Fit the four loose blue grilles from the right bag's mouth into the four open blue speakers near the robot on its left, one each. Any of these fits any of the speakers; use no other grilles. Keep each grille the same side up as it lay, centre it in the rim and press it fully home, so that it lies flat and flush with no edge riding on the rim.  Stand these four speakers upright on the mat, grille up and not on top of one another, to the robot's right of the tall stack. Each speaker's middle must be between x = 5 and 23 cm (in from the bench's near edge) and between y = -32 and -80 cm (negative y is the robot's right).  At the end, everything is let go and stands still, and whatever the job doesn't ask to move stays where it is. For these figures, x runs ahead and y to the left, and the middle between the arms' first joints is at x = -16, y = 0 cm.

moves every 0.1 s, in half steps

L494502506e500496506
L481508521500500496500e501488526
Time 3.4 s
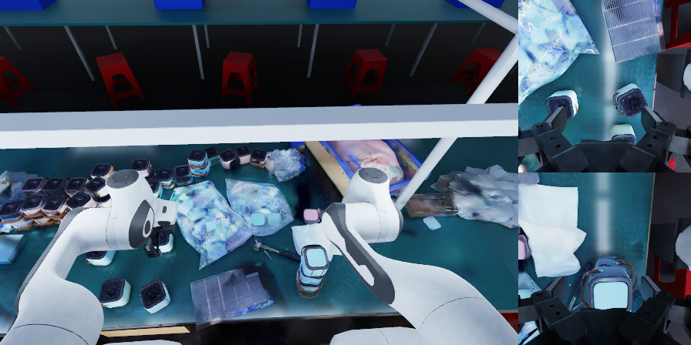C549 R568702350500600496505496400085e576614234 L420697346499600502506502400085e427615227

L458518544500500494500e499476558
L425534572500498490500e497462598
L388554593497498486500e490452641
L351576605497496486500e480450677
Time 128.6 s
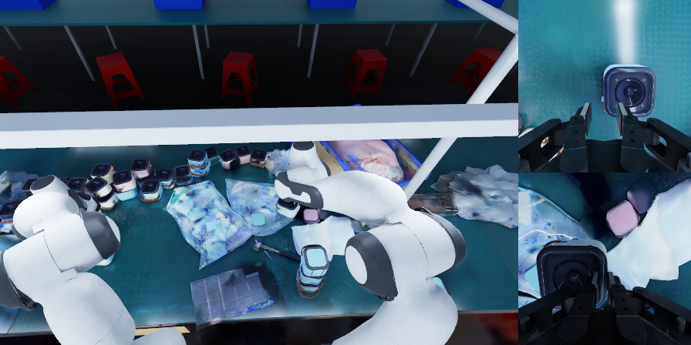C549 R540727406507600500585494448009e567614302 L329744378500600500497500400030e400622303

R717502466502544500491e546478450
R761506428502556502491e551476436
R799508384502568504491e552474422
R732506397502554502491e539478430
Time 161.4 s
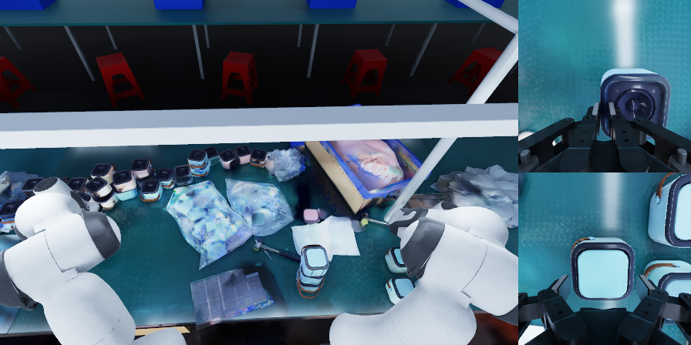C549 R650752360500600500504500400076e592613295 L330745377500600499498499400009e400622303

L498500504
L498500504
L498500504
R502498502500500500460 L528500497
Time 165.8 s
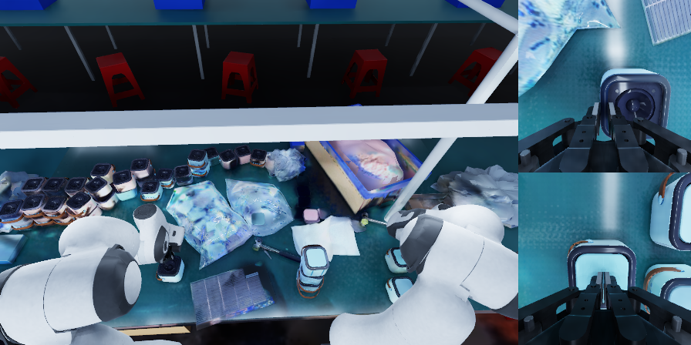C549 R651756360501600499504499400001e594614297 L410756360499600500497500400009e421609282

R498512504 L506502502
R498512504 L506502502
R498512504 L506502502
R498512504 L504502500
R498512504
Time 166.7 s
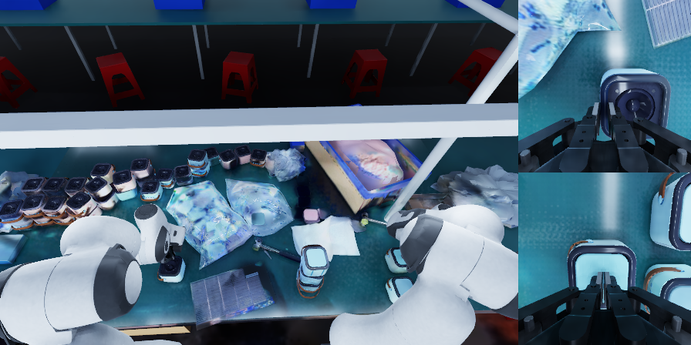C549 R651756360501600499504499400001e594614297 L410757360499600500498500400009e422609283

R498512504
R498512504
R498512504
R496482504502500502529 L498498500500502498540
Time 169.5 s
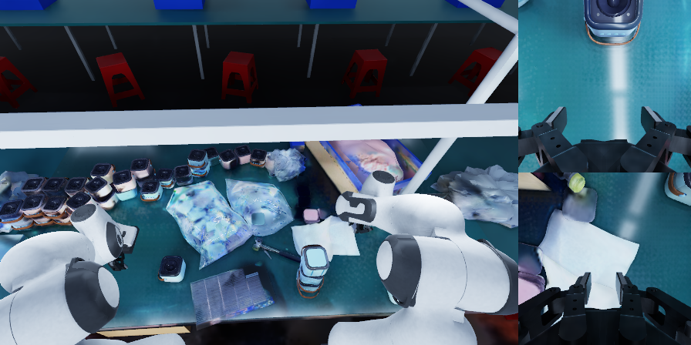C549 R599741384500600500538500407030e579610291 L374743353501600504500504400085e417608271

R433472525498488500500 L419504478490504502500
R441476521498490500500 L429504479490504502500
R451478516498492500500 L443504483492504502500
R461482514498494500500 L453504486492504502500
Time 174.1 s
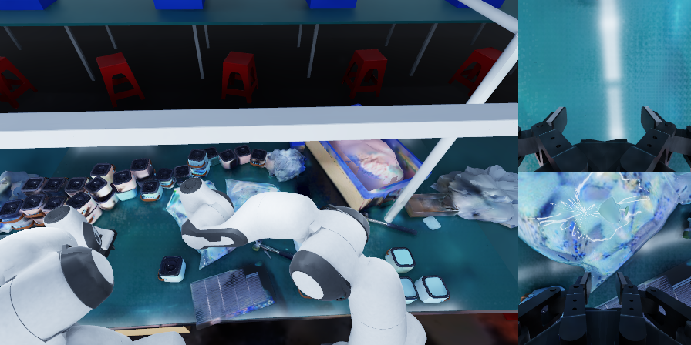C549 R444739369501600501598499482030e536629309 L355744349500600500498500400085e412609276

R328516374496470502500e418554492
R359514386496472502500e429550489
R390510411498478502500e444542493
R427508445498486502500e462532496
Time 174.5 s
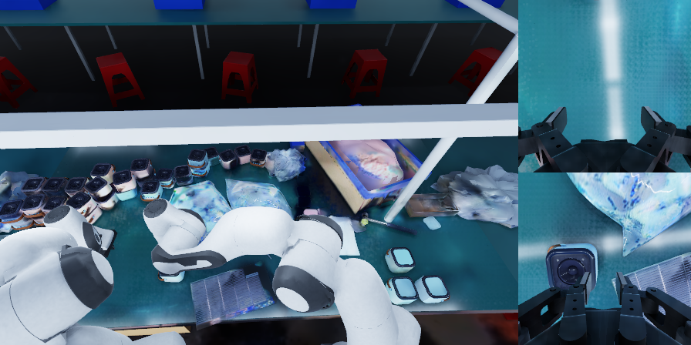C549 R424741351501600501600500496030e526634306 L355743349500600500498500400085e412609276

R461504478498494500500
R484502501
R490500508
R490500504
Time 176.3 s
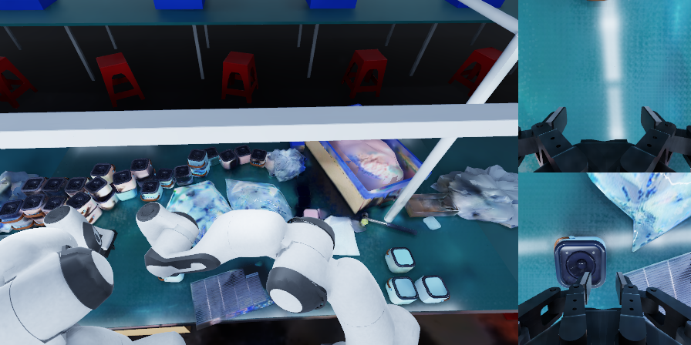C549 R420742350501600499600499498030e523637307 L355743349500600500498500400085e412609276

R500560500
R498556502
R496546504504498504500
R498536506
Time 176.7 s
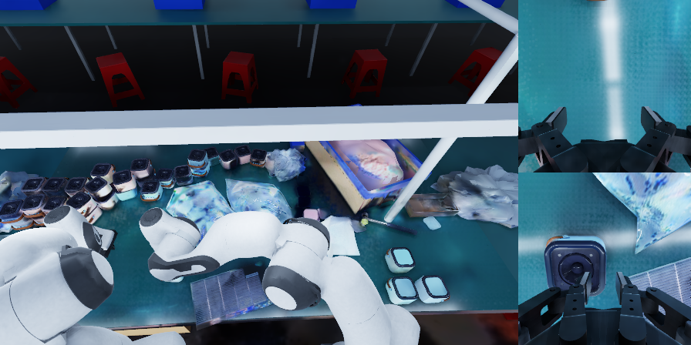C549 R420751349502600498600498498030e521641309 L355743349500600500498500400085e412609276

R498528506
R500524506
R500520504
R500522504
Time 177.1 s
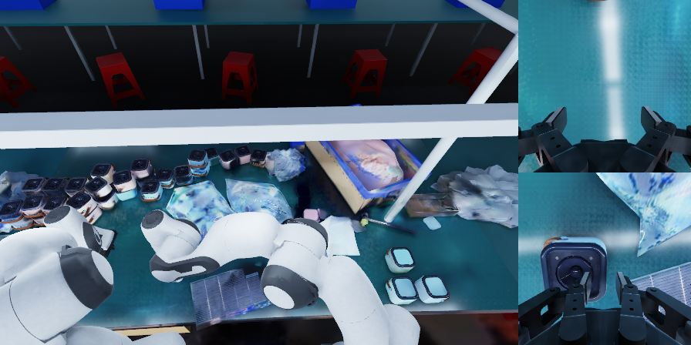C549 R420754350502600498600498499030e520642309 L355743349500600500498500400085e412609276

R500522504
R500518504
R500514504
R500510504
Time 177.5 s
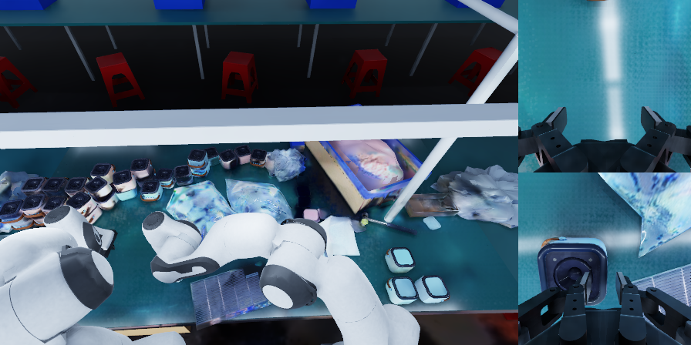C549 R420756350502600498600498499030e520643310 L355743349500600500498500400085e412609276

R500506504
R502506502
R504504500
R504500498
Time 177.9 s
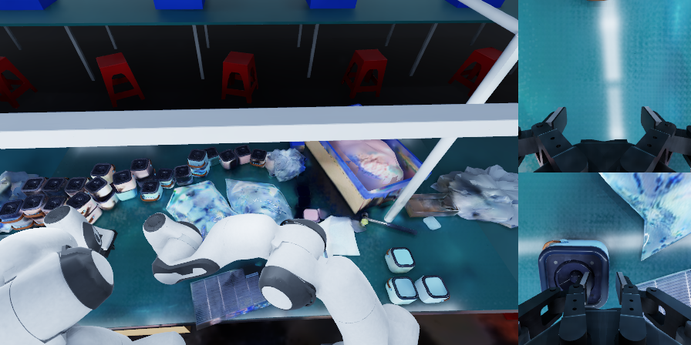C549 R420757350500600500600500499030e519643309 L355743349500600500498500400085e412609276

R504496498
R502494500
R502494500
R504494500
R504494500
R504494500
R504494500500502500470
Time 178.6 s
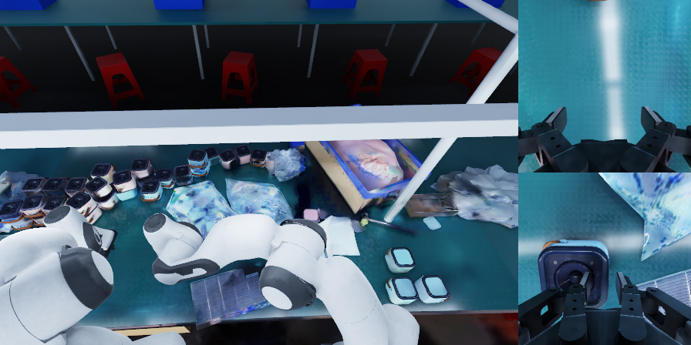C549 R420757350500600500600500499030e520643309 L355743349500600500498500400085e412609276

R504496498500502500470
R504498498500502500471
R502500498498500500487
R500500498498500500491
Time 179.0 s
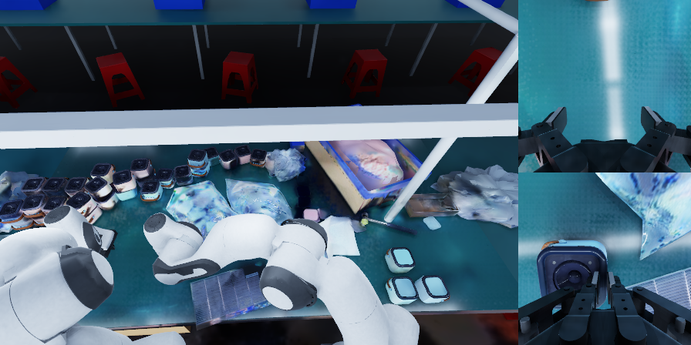C549 R420757350500600500600500498009e520642309 L355743349500600500498500400085e412609276

R500500498498500500491
R500500498498500500491
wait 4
R500470498
R500440498
R506400500
R508366498
R520348497
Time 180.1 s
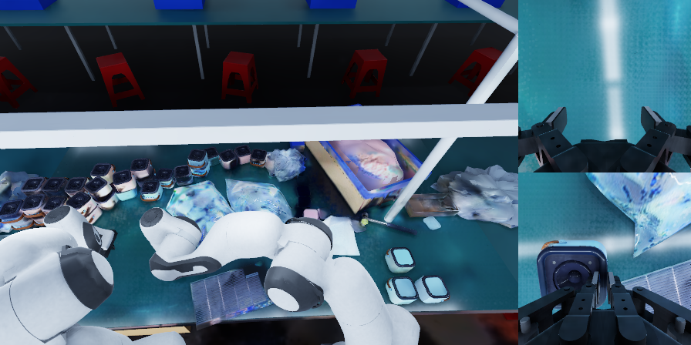C549 R421746351501600502600499498009e523638307 L355743349500600500498500400085e412609276

R528346495
R538364492
R544386490494496502491
R534430488494496502491
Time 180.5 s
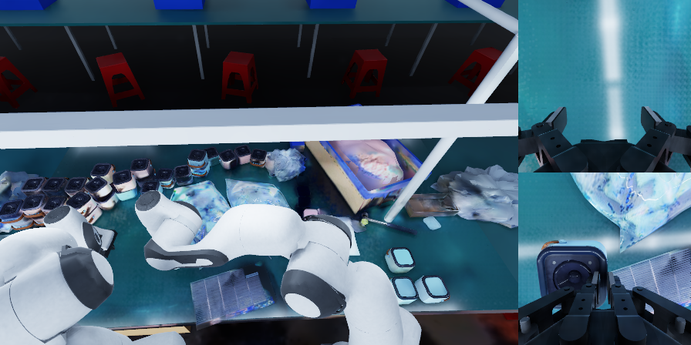C549 R426725352501600503600499497009e530629303 L355743349500600500498500400085e412609276

R521466487494496500491
R509490488492496500491
R499500486492496502491
R496500490492496502491
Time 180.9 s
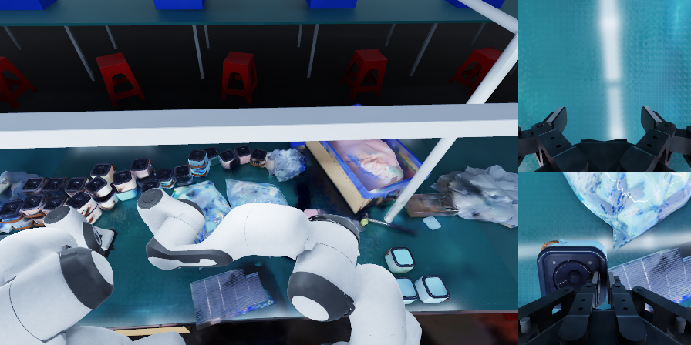C549 R429723351502600503600498497009e532626301 L355743349500600500498500400085e412609276

R492496492492498504491
R492492496494498504491
R492492498
R494494500
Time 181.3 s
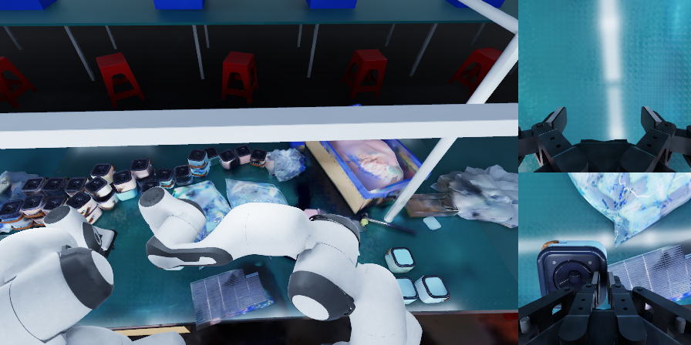C549 R428723350501600500600499498009e533626302 L355743349500600500498500400085e412609276

R494494502
R494494502
R496496502
hold
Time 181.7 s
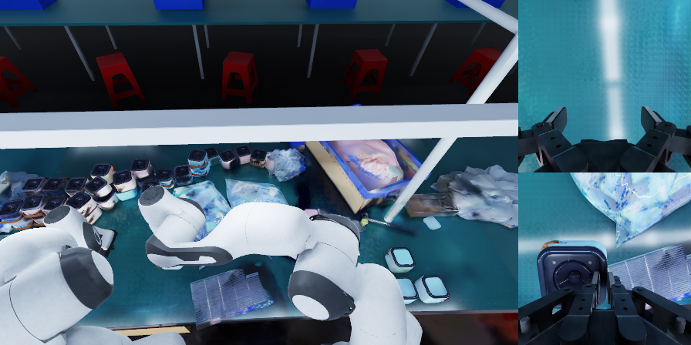C549 R428722350500600500600500499009e533626302 L355743349500600500498500400085e412609276

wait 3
R510502510500502498491e502500502
R538502538500508498491e514494505
R584502582502518496491e535484510
R644504629502528496491e559472511
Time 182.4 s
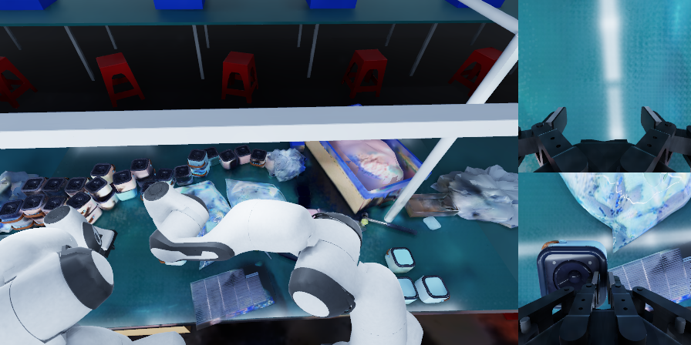C549 R432722357500600500600500494009e535626303 L355743349500600500498500400085e412609276

R712504664504540494491e584458506
R678502622504530496491e572460497
R718500622506536496491e585452486
R762502616506546496491e597446472
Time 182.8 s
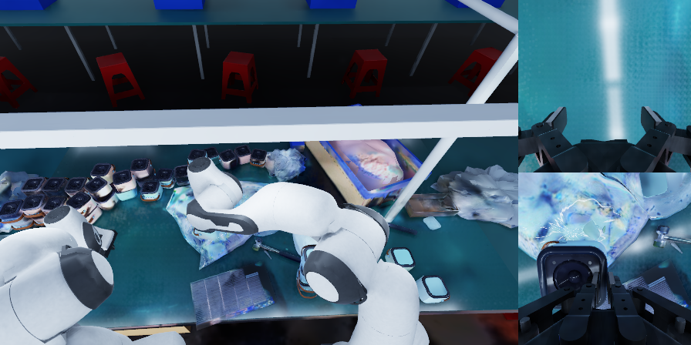C549 R462723381504600500597497475009e545622306 L355743349500600500498500400085e412609276

R704502575506536498491e575456469
R764504578506546498491e588452458
R815506564506554498491e597448441
R748506535504542498491e576458446
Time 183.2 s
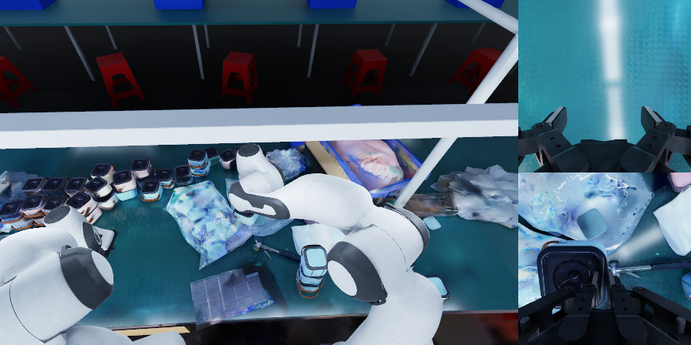C549 R502724397506600500588495452009e558616303 L355743349500600500498500400085e412609276

R797508514504552498491e581458428
R827512481504562500491e578458410
R745510469504548500491e556466421
R779512437506554502491e554466403
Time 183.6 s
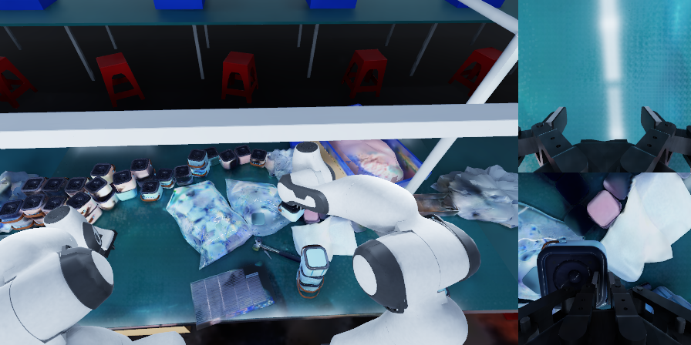C549 R548725399507600498571494430009e569611295 L355743349500600500498500400085e412609276

R788516399506560502491e543470388
R708512408506546502491e528476407
R719516378506552502491e521478395
R705520352506556504491e509484389
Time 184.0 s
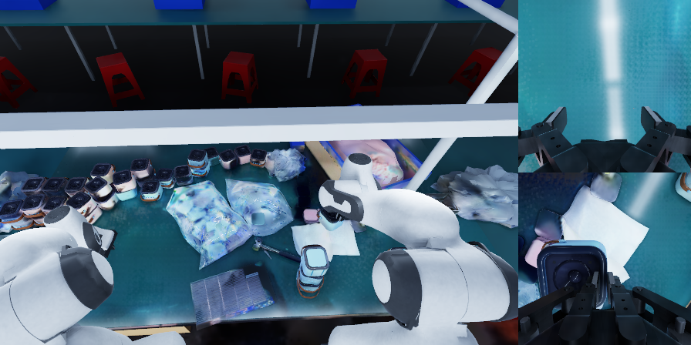C549 R582728388505600496551494414009e575608286 L355743349500600500498500400085e412609276

R704526324508562506491e499486382
R644518361508546504491e492492404
R620518356508544504491e482494407
R588518364508540502491e474498413
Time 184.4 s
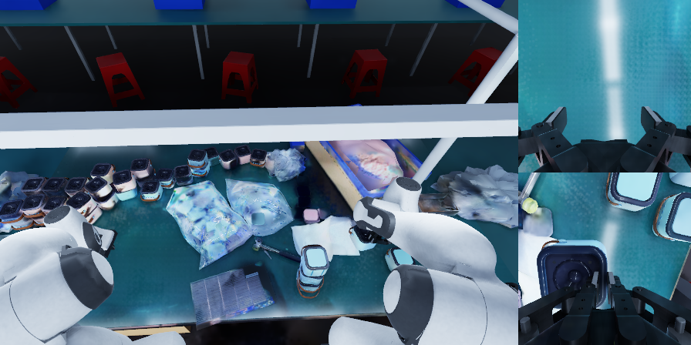C549 R612732364501600496523496403009e575607273 L355743349500600500498500400085e412609276

R574520368508540502491e470500419
R559520381508534502491e469502427
R536512414508524502491e473504443
R514504451508514500491e478502459
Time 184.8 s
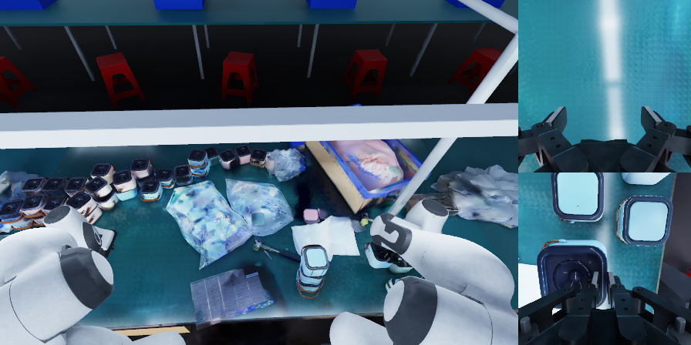C549 R622736347499600497506497400009e573607265 L355743349500600500498500400085e412609276

R499498480508506498491
R494496494506502498491
R492496498
R494498498
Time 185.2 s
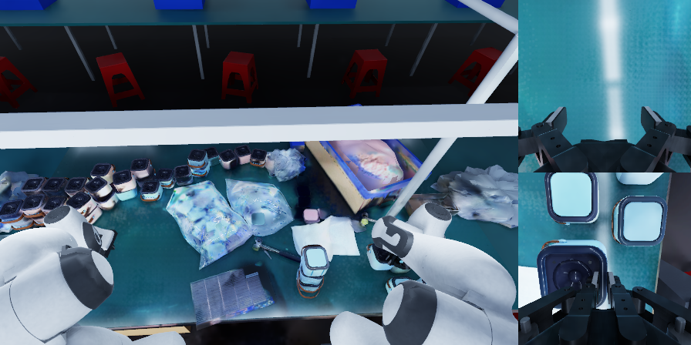C549 R623735346499600498505498400009e572607264 L355743349500600500498500400085e412609276

R494498498
R494498498
R494498498
R494498498
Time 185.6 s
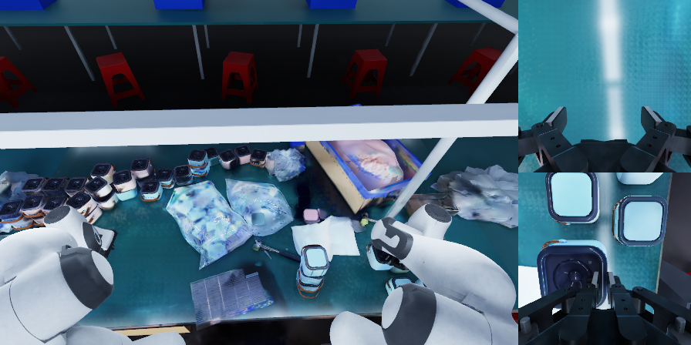C549 R622735346500600499504499400009e571607263 L355743349500600500498500400085e412609276

R496498500
hold
hold
hold
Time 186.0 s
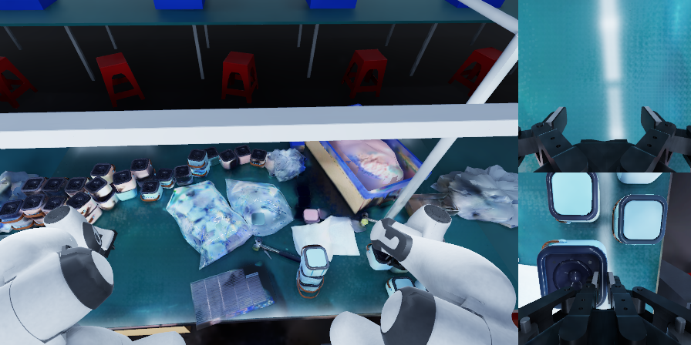C549 R622735346500600500505500400009e571607262 L355743349500600500498500400085e412609276

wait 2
R500526502
R500550502
R500574500
R500588500
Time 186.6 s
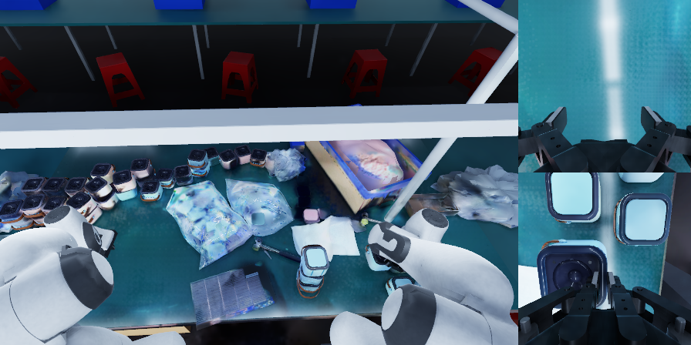C549 R622738346501600502505502400009e571607262 L355743349500600500498500400085e412609276

R502590502
R504576506
R506564508
R506556510
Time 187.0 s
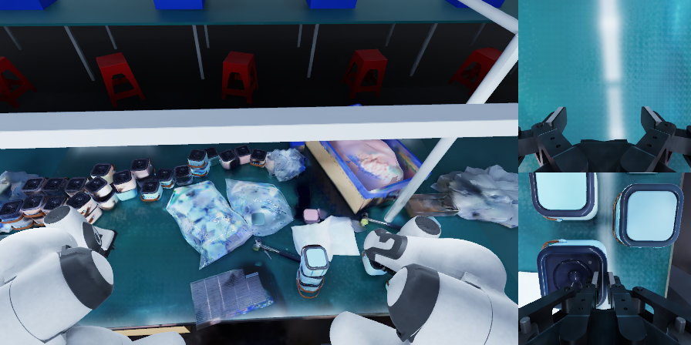C549 R621748345501600501505501400009e576607271 L355743349500600500498500400085e412609276

R506548510
R506544508
R506540508
R504538508
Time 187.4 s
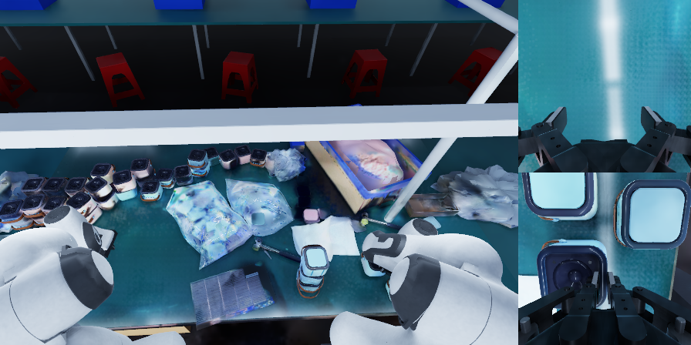C549 R621752345501600501504501400009e579607275 L355743349500600500498500400085e412609276

R504534508
R504534508
R504536508
R504532508
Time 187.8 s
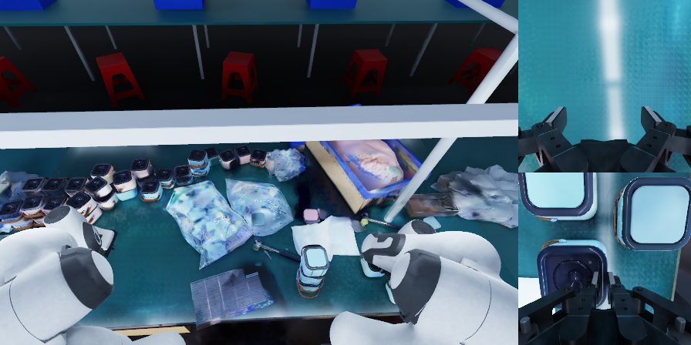C549 R621753345501600501504501400009e580607277 L355743349500600500498500400085e412609276

R504528506
R504524506
R504520508
R504520508
R504520508
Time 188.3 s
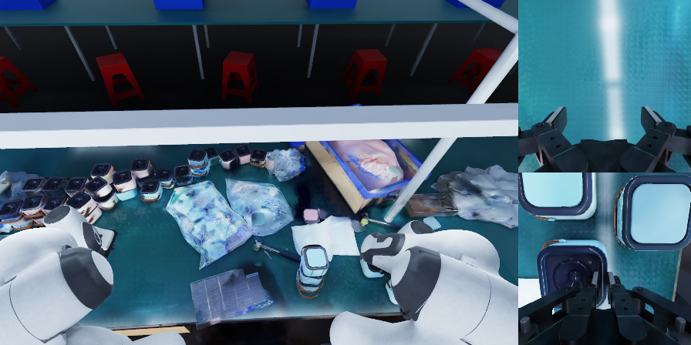C549 R621755345500600501504501400009e581607279 L355743349500600500498500400085e412609276

R504518508
R506514508
R506508508
R504504504
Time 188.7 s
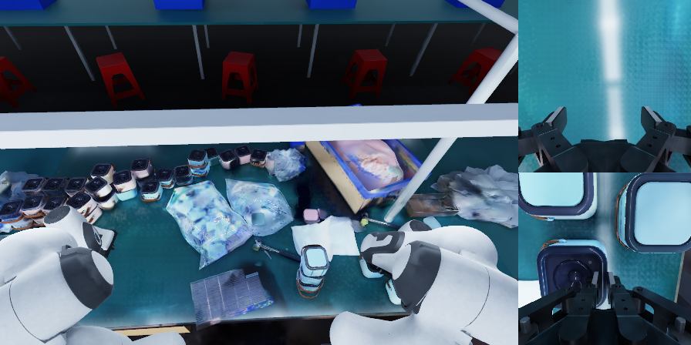C549 R622757346500600500504500400009e582608281 L355743349500600500498500400085e412609276

R504502504
R504502502
R504502502
R504502502
R504502502
R504502502
R504502502
R504502502
R504502502
R504502502
R504500502500500500540
R504500502500500500540
